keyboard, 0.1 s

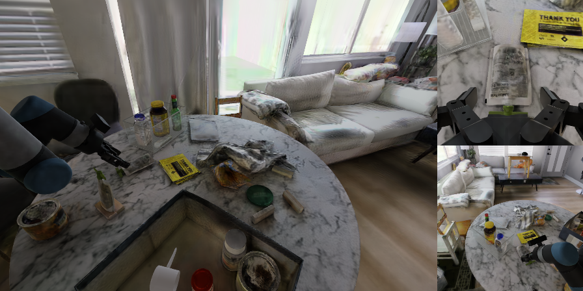R -336 436 545, 43 82 37, 66 0 -75, 85. Camera 494, 1 56 83, 100 -2 0

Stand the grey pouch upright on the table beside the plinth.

> d4 f8 w3
